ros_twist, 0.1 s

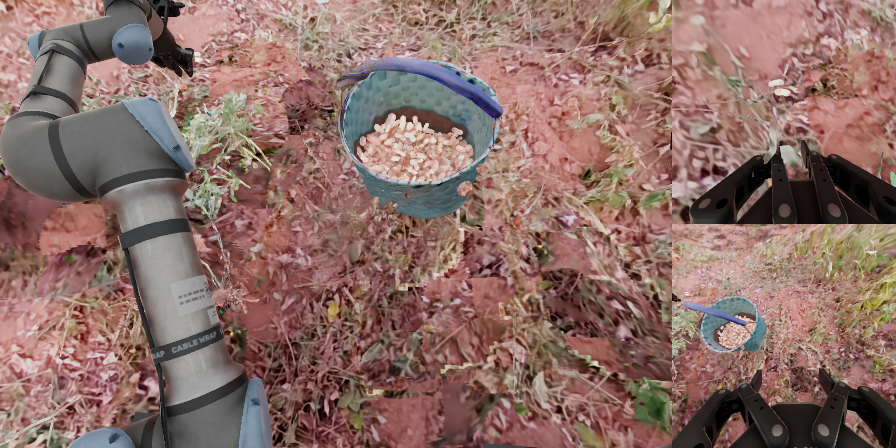R 373 -360 485, 51 2 -86, 2 -100 -1, 88. L 926 520 75, 27 -7 -96, -9 -99 5, 30. Camera 75 6 813, 47 6 -88, 8 -100 -3

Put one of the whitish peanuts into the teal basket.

right_twist: {linear: {x: 0.000, y: 0.000, z: 0.000}, angular: {x: 0.00, y: 0.00, z: 0.00}}
right_gripper: {position: 0.088}
left_twist: {linear: {x: -0.059, y: 0.027, z: -0.003}, angular: {x: -0.03, y: -0.15, z: 0.01}}
left_gripper: {position: 0.030}
